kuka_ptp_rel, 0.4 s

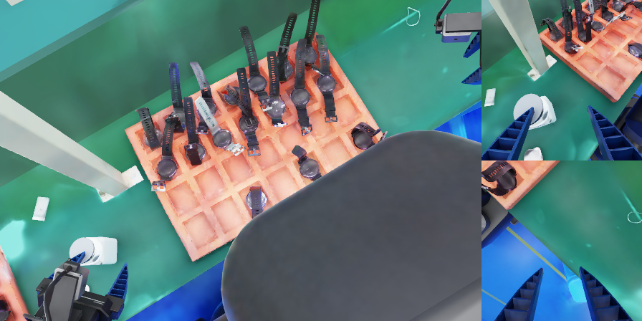R joints 42 -88 -31 -105 90 -73 41, 200 -529 185, 0 0 -100, 76 -65 0, 51. L joints 36 33 21 -135 -105 -64 -37, 239 251 148, 50 -50 -70, -71 -70 -1, 76. Camera 129 26 897, 19 -12 -97, -52 -86 0

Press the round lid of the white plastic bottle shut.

R: GRIP(50.2)
L: PTP_REL {A1 0.20, A2 -0.53, A3 -0.75, A4 1.00, A5 -0.25, A6 0.61, A7 1.36}
L: GRIP(76.4)
